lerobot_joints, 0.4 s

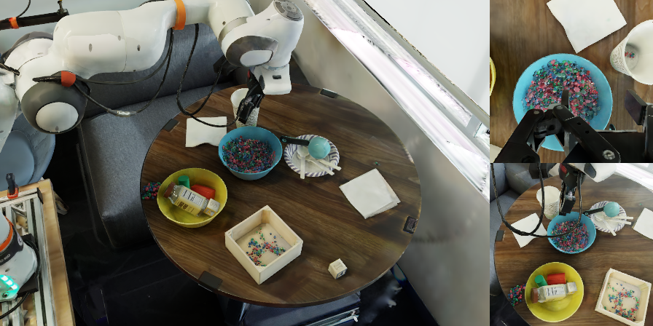R joints 1 36 2 -68 10 96 51, 689 87 156, -18 19 -97, 77 64 -2, 68. Camera 360 -745 1010, 23 60 -76, 93 -36 0
{"j1.pos": 1.3, "j2.pos": 35.7, "j3.pos": 2.5, "j4.pos": -68.3, "j5.pos": 9.7, "j6.pos": 95.7, "j7.pos": 51.4, "grip.pos": 77}

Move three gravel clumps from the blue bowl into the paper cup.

{"j1.pos": -1.9, "j2.pos": 33.5, "j3.pos": 2.6, "j4.pos": -76.6, "j5.pos": 12.0, "j6.pos": 97.6, "j7.pos": 47.1, "grip.pos": 77}
